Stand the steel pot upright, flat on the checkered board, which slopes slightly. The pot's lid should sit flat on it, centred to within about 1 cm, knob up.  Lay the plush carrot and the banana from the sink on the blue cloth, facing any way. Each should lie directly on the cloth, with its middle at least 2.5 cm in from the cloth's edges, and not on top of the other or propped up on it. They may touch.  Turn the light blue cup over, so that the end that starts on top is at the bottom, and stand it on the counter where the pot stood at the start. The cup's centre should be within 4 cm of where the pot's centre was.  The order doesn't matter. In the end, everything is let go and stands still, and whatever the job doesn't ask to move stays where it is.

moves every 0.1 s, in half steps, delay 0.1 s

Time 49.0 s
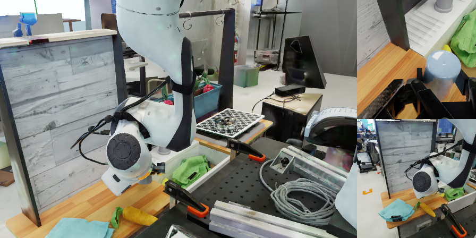C522 R472624444500566575600502498045e511474374

R503450479454518518490
R509444476451520519490
R512448470451520519490
R510454465451520519490
R507462461451518519490
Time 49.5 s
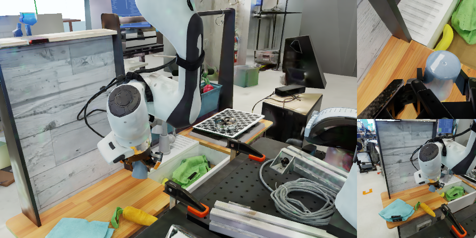C522 R471617442498585553598513483045e518465382

R503470460451518519490
R501476459451518519490
R501480461451518519490
R501484461450518519490
R498488462450516519490
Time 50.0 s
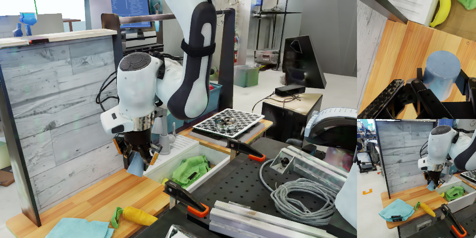C522 R469614437492595529593518468045e529460394

R495492463451516519490
R493498464451516521490
R489510462450516519490
R484520459450516519490
R477528459448516518490
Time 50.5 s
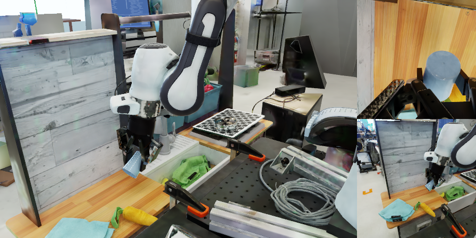C522 R468613433480598501586518452045e547463411

R471532462449516520490
R462536467448516522490
R458538472448516522490
R454540475448518522490
R452538476447518524490
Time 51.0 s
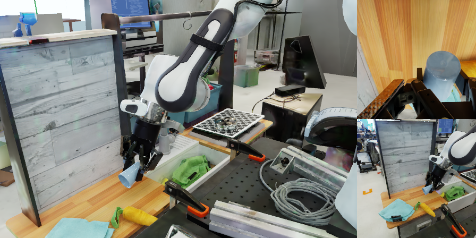C522 R466618426468591475578511438045e564479425

R451544477450516523490
R452548480452514522490
R459538488466510517490
R466536493476506513490
R473530496483504508490
